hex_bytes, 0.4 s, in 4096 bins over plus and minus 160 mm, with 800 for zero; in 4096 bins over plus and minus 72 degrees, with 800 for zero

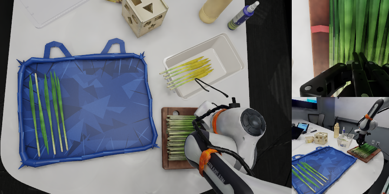R 333 779 18, 0 100 -1, 2 -1 -100, 6. Camera 853, 15 97 17, 99 -15 0

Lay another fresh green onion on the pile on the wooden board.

800800800800800800FFF
